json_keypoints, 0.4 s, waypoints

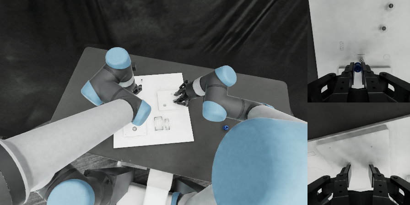R 476 -33 42, 0 50 -87, -100 0 0, 30. L 436 198 65, 0 0 -100, 26 -96 0, 12. Camera 143 26 758, 37 7 -93, 18 -98 0
{"right": {"points": [475.4, -92.7, 146.0, 500.7, -32.9, 42.1, 450.3, -33.0, 42.0]}, "left": {"points": [436.2, 197.1, 185.5, 440.1, 182.1, 65.4, 431.7, 212.9, 65.6]}}

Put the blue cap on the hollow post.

{"right": {"points": [475.6, -92.3, 146.5, 500.6, -32.5, 42.5, 450.1, -32.8, 42.4]}, "left": {"points": [437.9, 189.3, 182.4, 439.9, 179.9, 62.4, 434.6, 199.2, 62.4]}}
